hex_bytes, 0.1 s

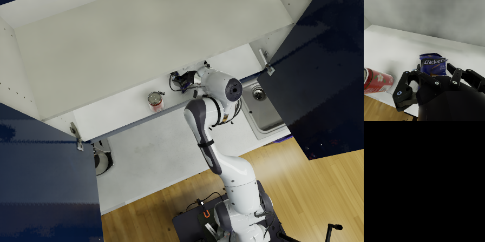R 4 979 481, -47 69 55, 75 -1 66, 87. Camera 1683, 0 97 25, 100 0 0

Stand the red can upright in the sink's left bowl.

7A57DE73781C7EF7F2017
